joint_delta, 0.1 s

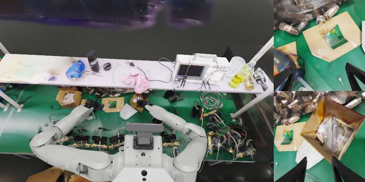R joints -45 -35 67 102 -107 -19 -54, 610 15 210, 57 32 -76, 9 -94 -32, 46. L joints 49 74 -77 -97 77 27 -4, 595 405 168, 57 -21 -79, -37 -93 -1, 89. Camera -96 46 1502, 55 0 -84, 4 -100 3

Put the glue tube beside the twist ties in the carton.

R499497501500502499502501 L500500500500500500500501
